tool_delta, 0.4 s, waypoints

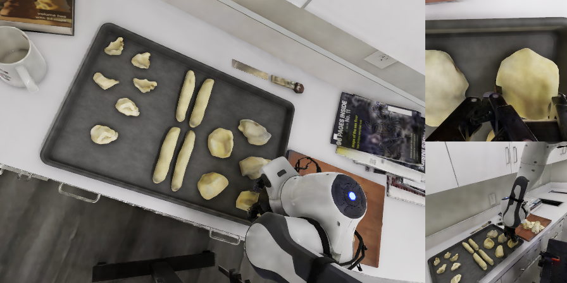R 339 695 2, -1 100 -2, -31 -2 -95, 44. Camera 724, 31 93 21, 95 -32 0

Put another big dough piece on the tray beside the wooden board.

R497499500502501500515
